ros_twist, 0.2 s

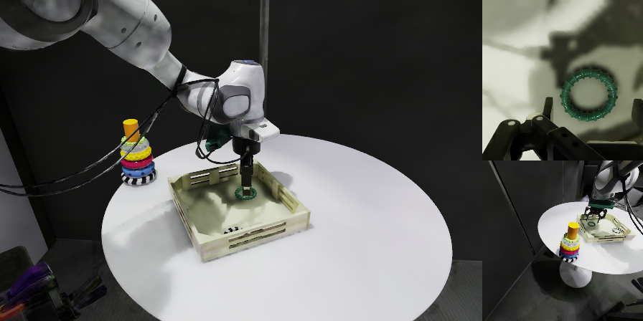R 715 62 30, -1 -1 -100, 70 71 -1, 81. Camera 183 -484 522, 60 64 -47, 73 -68 0

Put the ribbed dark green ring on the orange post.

twist: {linear: {x: 0.001, y: 0.001, z: -0.002}, angular: {x: 0.00, y: 0.00, z: 0.00}}
gripper: {position: 0.080}
